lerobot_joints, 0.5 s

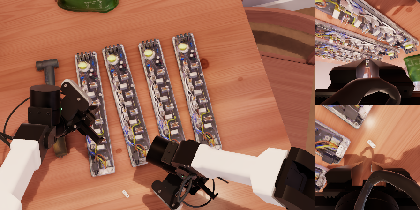R joints 51 103 59 -47 2 -72, 181 -82 26, -1 -4 -100, -85 -53 3, 19. L joints -18 100 63 -18 25 28, 379 103 107, 35 -57 -74, 85 53 -1, 7. Camera 29 30 1113, 31 -7 -95, -23 -97 0
{"right_j1.pos": 51.0, "right_j2.pos": 103.5, "right_j3.pos": 58.9, "right_j4.pos": -47.0, "right_j5.pos": 2.2, "right_j6.pos": -72.3, "right_grip.pos": 21, "left_j1.pos": -17.7, "left_j2.pos": 100.2, "left_j3.pos": 63.2, "left_j4.pos": -17.8, "left_j5.pos": 25.2, "left_j6.pos": 28.4, "left_grip.pos": 8}

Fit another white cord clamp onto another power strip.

{"right_j1.pos": 51.1, "right_j2.pos": 102.8, "right_j3.pos": 59.1, "right_j4.pos": -45.9, "right_j5.pos": 0.9, "right_j6.pos": -73.0, "right_grip.pos": 22, "left_j1.pos": -17.7, "left_j2.pos": 100.2, "left_j3.pos": 63.3, "left_j4.pos": -17.8, "left_j5.pos": 25.2, "left_j6.pos": 28.4, "left_grip.pos": 7}
